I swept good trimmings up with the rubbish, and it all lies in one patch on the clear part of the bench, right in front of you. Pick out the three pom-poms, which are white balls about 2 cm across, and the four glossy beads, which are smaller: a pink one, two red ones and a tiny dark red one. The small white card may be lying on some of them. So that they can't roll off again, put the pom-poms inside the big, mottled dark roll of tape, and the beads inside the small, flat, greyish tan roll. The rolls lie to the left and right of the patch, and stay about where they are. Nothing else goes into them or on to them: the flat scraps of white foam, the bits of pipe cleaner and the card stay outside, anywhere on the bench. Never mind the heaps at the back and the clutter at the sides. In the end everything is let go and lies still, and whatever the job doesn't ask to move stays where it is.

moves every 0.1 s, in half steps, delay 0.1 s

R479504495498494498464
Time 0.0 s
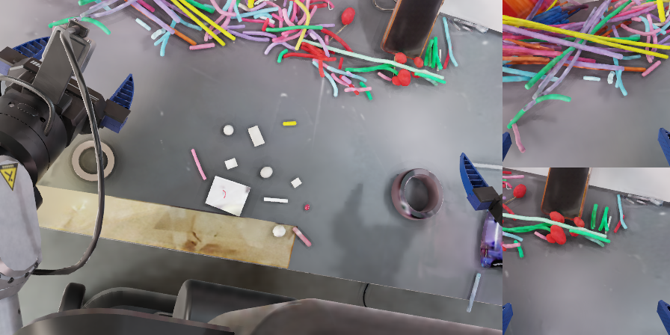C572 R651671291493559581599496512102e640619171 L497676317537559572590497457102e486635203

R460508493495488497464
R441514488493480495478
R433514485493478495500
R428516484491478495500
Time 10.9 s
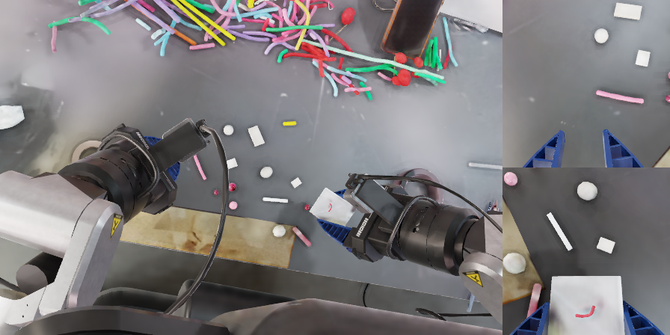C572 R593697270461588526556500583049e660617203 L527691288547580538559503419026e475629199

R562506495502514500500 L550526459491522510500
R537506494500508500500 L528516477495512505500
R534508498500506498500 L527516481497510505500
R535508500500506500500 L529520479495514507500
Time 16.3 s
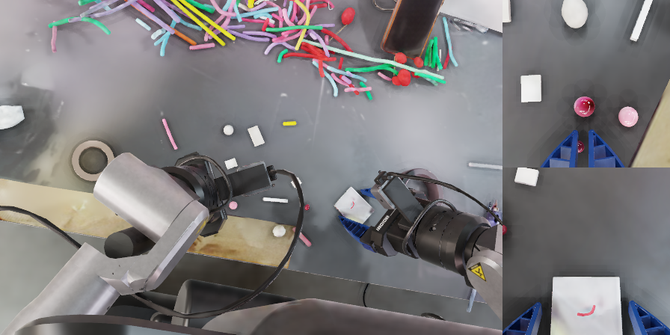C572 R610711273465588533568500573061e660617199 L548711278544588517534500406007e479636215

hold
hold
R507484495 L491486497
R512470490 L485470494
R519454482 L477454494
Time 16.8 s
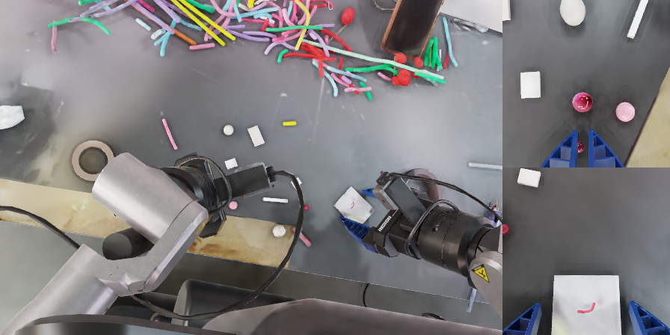C572 R610709272465588533568499574061e661615198 L547709277544588516534500406007e478635214

R523444478 L472444491
R516466485 L481464495
R507490493 L494488499
hold
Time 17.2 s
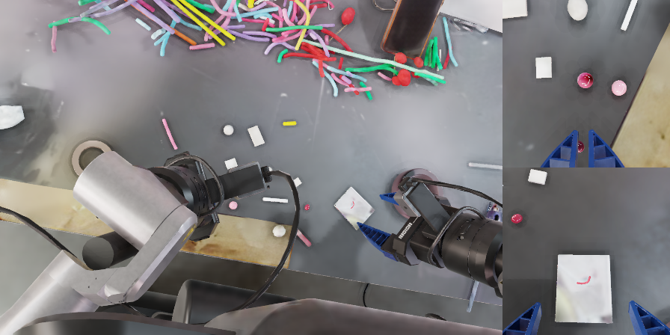C572 R613701270465588533568499574061e666609195 L543702276544588516534500406007e474633212

hold
hold
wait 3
R491494493500498500470 L484490503500496500500
R482486487500498500470 L470478503500490500500
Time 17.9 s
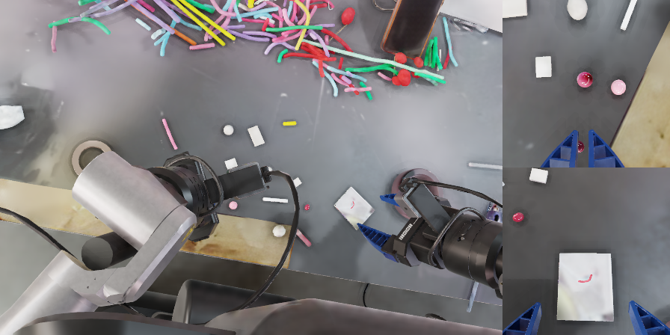C572 R613701269465588533568499573055e666609194 L543701276544588517535500406007e473632212

R467486483500496500483 L450478505500486500500
R457490483500494500500 L439484509500486500500
R446492483 L431490514500484500500
R446494483498494502500 L433490513500484500500
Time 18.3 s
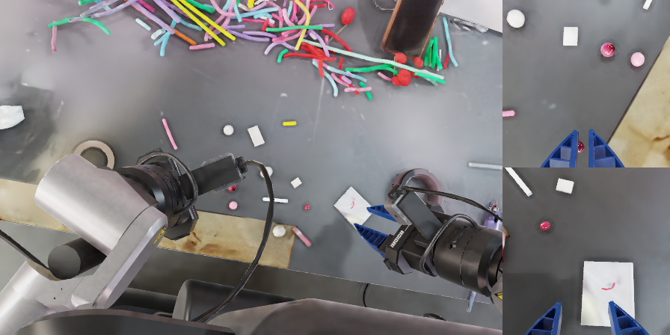C572 R607698266465588532566499575032e664611193 L532697277543588521544500410007e468629208

R444496483498494502500 L431494514500484502500
R447498487500494500500 L432496516500484502500
R445500485500494502500 L434498517500484500500
R445500487 L432500518500484500500
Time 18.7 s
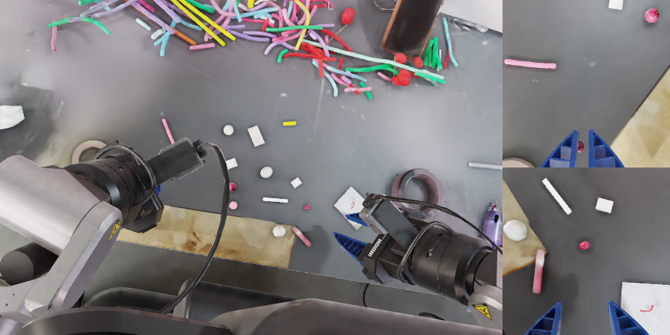C572 R597698263464589530563500578032e660615192 L519696281540588525554500416007e463624205

R445502487500494502500 L430504516500484502500
R445504487500494502500 L432506518500484502500
R466502494 L457504509500490500500
R469504495500496502500 L463506510500492500500
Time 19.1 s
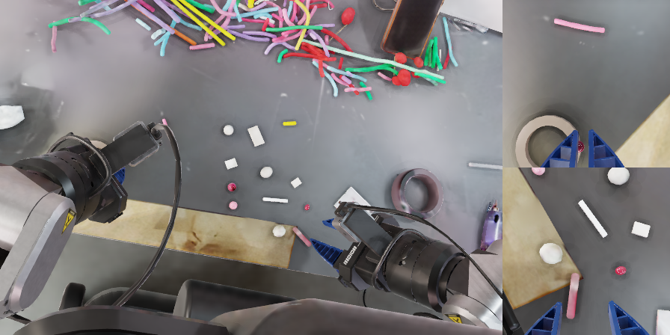C572 R588699260463588528560500580032e654620192 L506696284537588530562500422007e460620203

R469506497 L462508513498492500500
R467508496 L460508513500490502500
R479506497 L475504510500494502500
R484508499500498500500 L483510507500494500500
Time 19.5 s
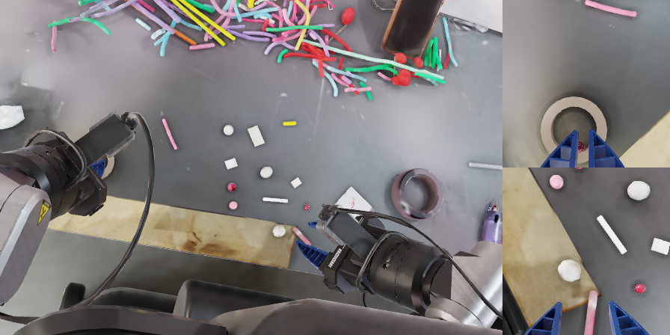C572 R582700259462588528559500581032e651623192 L499697286535588532567500425007e458619203

R486510500 L485514509
R486508500500496500500 L487512508500496500500
R488508500 L491510510500496500500
R490506502e486508498 L493508509
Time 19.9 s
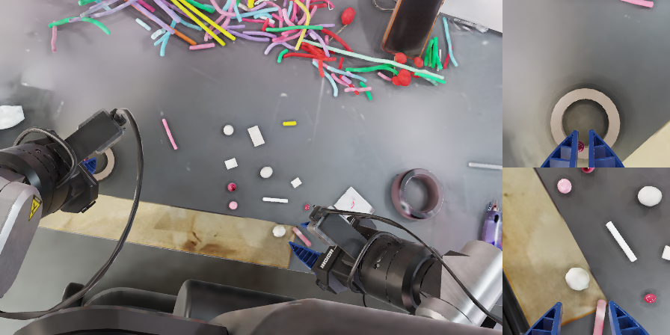C572 R580701259462588528558500581032e649624193 L497699287534588532569500427007e458619203

R490506500 L493508507500496500500
R492506499 L493506505
R492506499 L493506507500496500500
R492506499 L493506507
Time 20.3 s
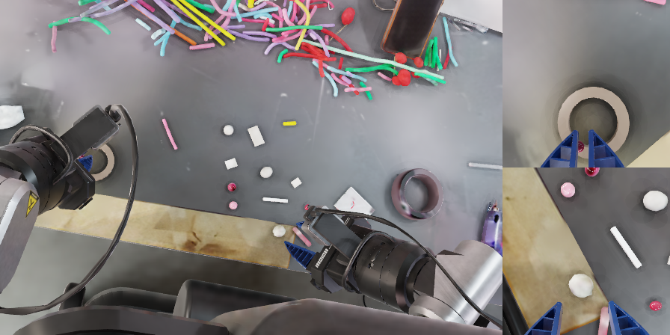C572 R578702259462588528558500582032e647626193 L495700288533588533570500429007e459620204

R496504501 L497504505
hold
hold
hold
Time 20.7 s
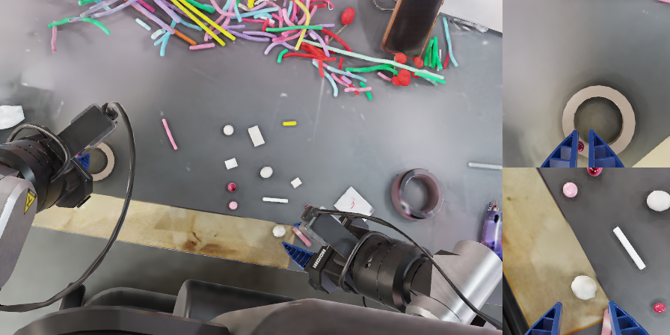C572 R578703259462588527558500582032e646626193 L494701289533588533571500429007e459621205

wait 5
R492516503500498500500 L509518507
R485532509 L518534513
R485536509 L522534512
R487530508 L518528511
R491520506 L510520509
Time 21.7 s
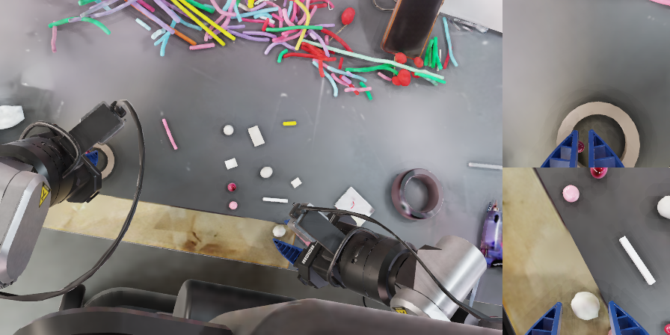C572 R575709261461588527557500582032e644628195 L497707291533588533571500430007e462624207

R495512505 L505514505
R498506502500500500478 L502508502500500500506
R500502500500500500478 L502504500500500500506
R500500500500500500488
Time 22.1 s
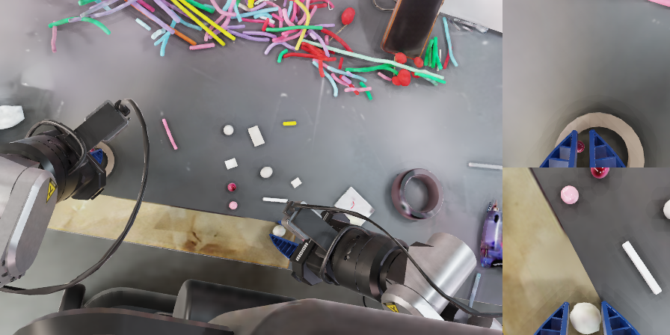C572 R574711262461588527557500582017e642629196 L499709292533588533571500430010e463625208

hold
hold
hold
R507486495 L493484493
R512470490 L488470488
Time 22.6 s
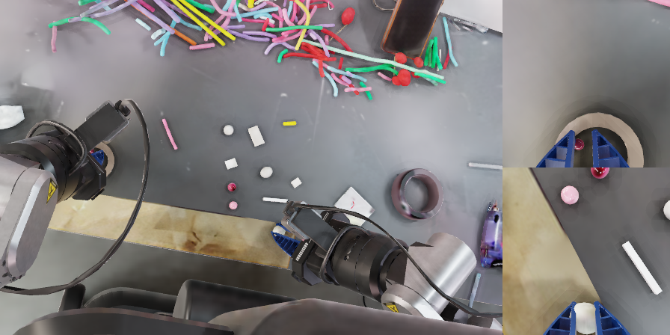C572 R574710261461588527557500582012e643629195 L499709292533588533571500430012e463625208

R524454486 L481454481
R528444483 L478444475
R519464491 L483464485
R506490497 L493490495
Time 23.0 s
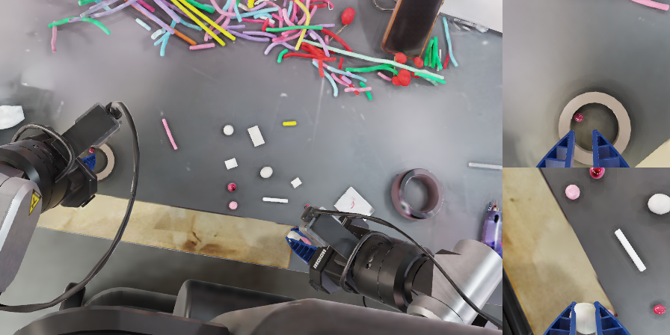C572 R578702259461588527557500582012e647626193 L495700289533588534571500430012e459621204

R504500497 L500498498
hold
hold
hold
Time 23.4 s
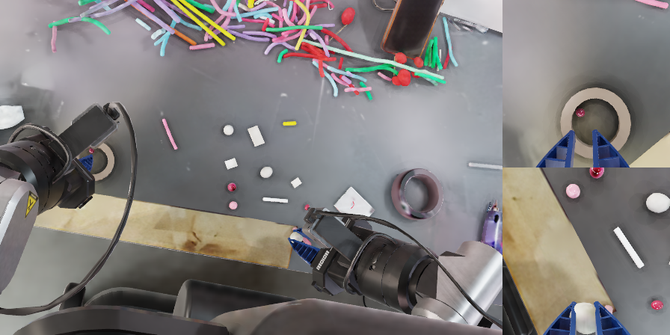C572 R578701259461588527557500582012e648625192 L495699289533588534571500430012e459620203

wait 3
R514490500500504500500 L513492494500500500515
R531478501500508500500 L526486487500500500515
R550478506500512498500 L544488484500502500509
R561482510500514498500 L556492482
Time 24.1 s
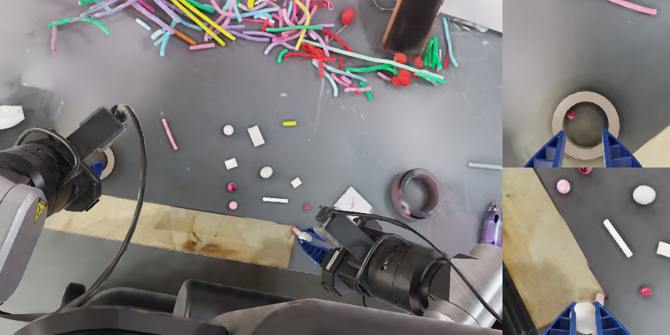C572 R582698259462588528560500580012e651623191 L498697287533588533571500430026e460620202

R567488513500514500500 L562494483
R568490517500514500500 L562496483502504500500
R568492517500514498500 L562498485
R566492519502514498500 L562498485
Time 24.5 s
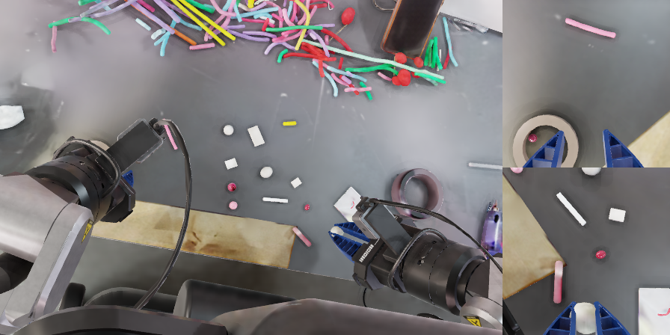C572 R595696261465588532568501573012e657617188 L510696284533588533570501429027e466623200

R568496519502516498500 L565498487
R568498519500516498500 L565498487500502498500
R568500517500514500500 L565500489
R570500520500514500500 L563500491500504498500
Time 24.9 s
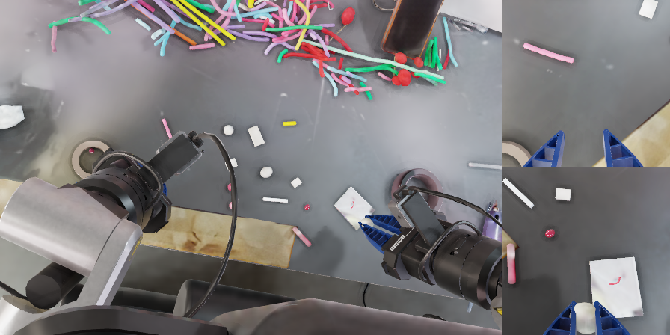C572 R608694265469588536576501565012e661611187 L522696281533589533570500428027e473627198

R570504518500514498500e509484494 L565502489
R569504523502516498500e507488495 L563504491
R567504521500516498500 L565506489500502500500
R568506521500514498500 L563508489e517514515
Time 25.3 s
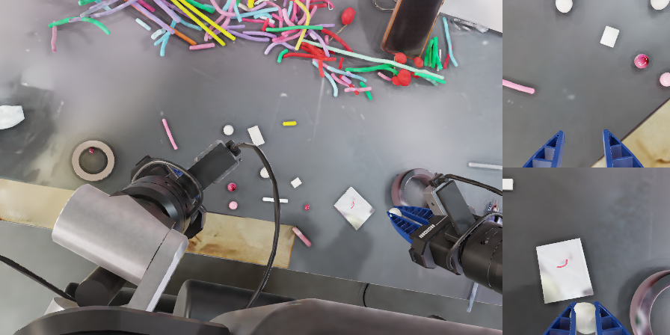C572 R621695269473588539582501557012e664607186 L534697279534588532569500427027e480631198

R541504515502508498500 L539504493e491506520
R537506514500508498500 L532506497502506500500
R537506514500510500500 L534510498
R542506519502508500500 L538508498
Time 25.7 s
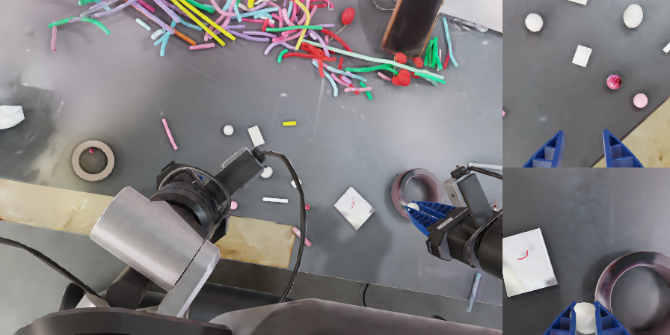C572 R630696272476588540586500551012e666605187 L542698277534588532568500426027e482633201

R524504510 L524504500e493506519
R520506511500504498500 L518508501e484506527
R516510511500506498500 L517512503
R514510512 L516510501
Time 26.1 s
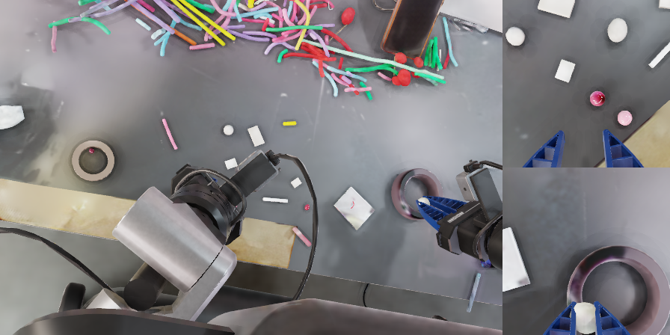C572 R636697274478588541588500547012e667605188 L547700277535588532568500426027e482634204

R510508510500504500500 L515508504
R508506509 L513506502e490504522
R507506507 L513506502e484504525
R507508507500502500500 L509506503
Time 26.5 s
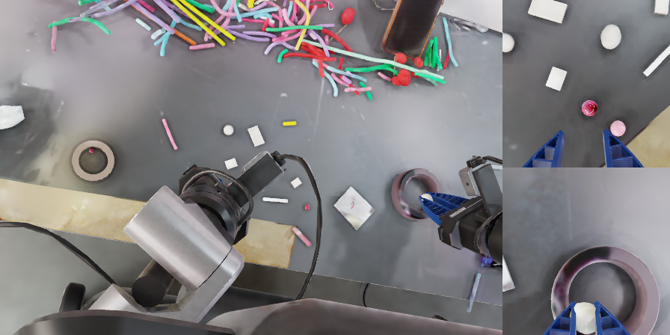C572 R638698276479588542589500545012e666606189 L550701277535588531568499427027e483635206

R507508507e492510501 L511506502
R505506505500504500500 L509506503
R503504504 L509504503e494502513
R502502502 L504502501e492500512
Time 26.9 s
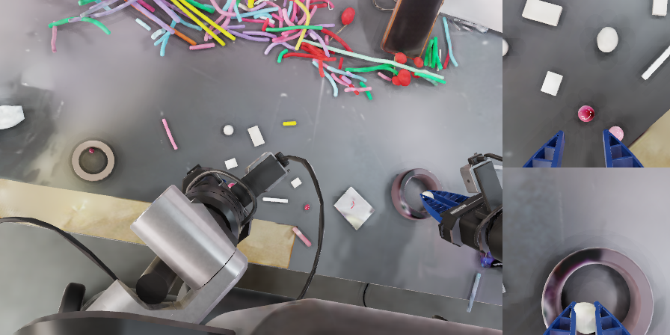C572 R639699277480588542590500543012e665608190 L551703277535588531568500426027e482635208

hold
hold
hold
R502520510 L505512507500502500500
R501536520 L510526510
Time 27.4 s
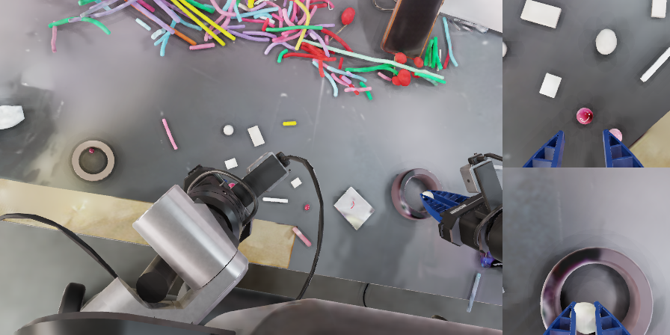C572 R639700277480588542590500543012e665608190 L551703277535588531567500426027e482635209

R498540523 L514528510
R500538522 L514526510
R497530519 L512520508e496504525
R492524514 L509516507e492504526
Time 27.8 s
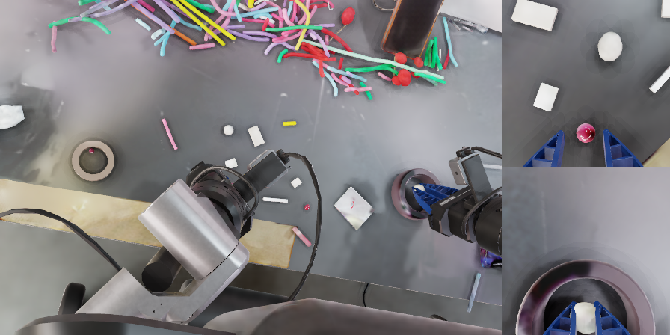C572 R640708281480589542590500543012e663613194 L553709279535588531567500426027e483637212

R493516509 L505510505
R495512507 L504506501
R497506505 L502504502
R496502503 L502502500
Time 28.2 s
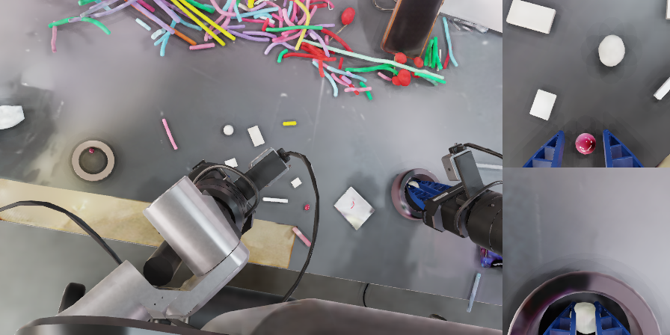C572 R639711283480589542590500543012e661615197 L554711280535588531567500426027e482637215

R498500500502498500511 L504498499500502500481
R498500500502498500511 L504498499500502500481
R500502498500500500506 L502498500500500500490
hold
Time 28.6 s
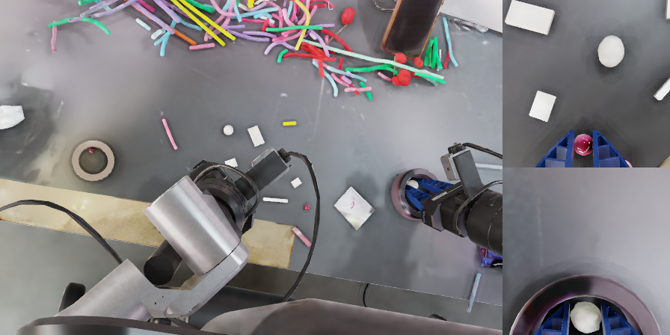C572 R639711283480588543590499543022e661615197 L554711280535588531566500425012e482637215

hold
hold
R503484491 L495484495500500500505
R506470485 L488470490
R515452479 L481456485
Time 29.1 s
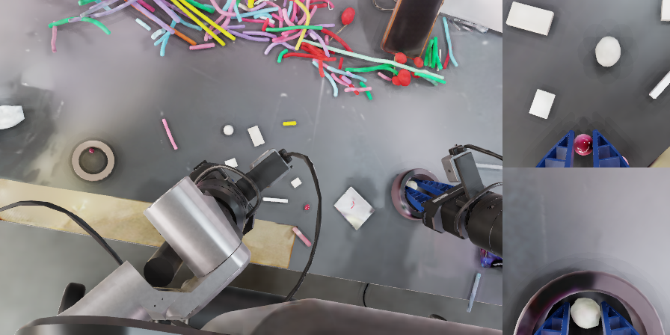C572 R639709282480588543590500543022e662614195 L554708279535588531566500425012e482637215

R516442473 L476446480
R511462484 L484466489e474488492
R505488495 L493492497
hold
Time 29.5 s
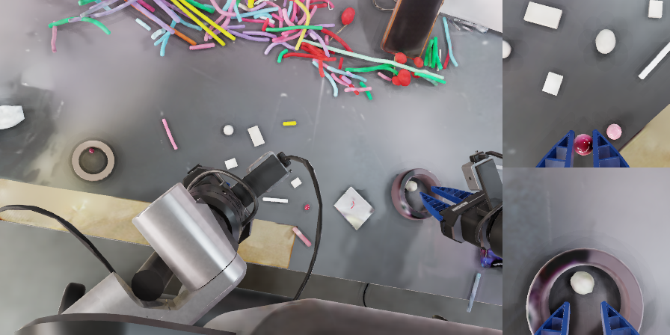C572 R641701279480588543590499543022e665608191 L551701277535588531567500425012e477635212

hold
hold
R483490497500496500510 L485492496
R467482496500492500510 L473484497
R445482497500490500506 L456482502
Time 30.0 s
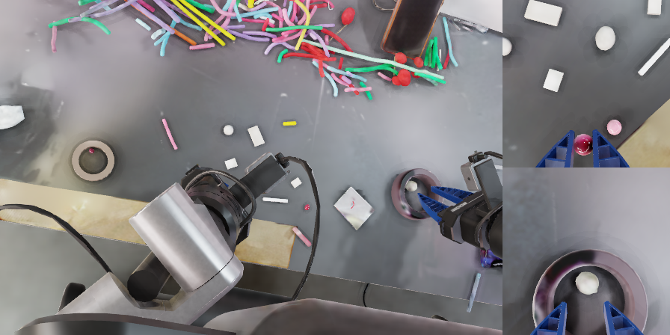C572 R639700278479588542589500545028e665608191 L549700276535588531566500425012e475634212

R433488499500490500500 L446484503500498500500
R421490503501488504500 L442488506
R422492505500488502500 L442490508502498500500
R422494507500488500500 L441492510e467472483
